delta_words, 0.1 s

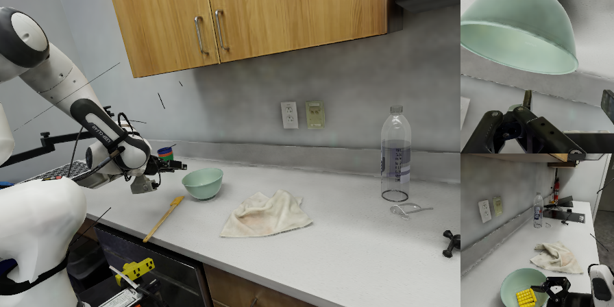R -269 373 1010, 60 48 64, -79 23 56, 76. Camera 506, -6 32 94, 98 17 0

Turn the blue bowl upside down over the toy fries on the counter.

R right 10 down 20 away 21 tipaway 0 close 27
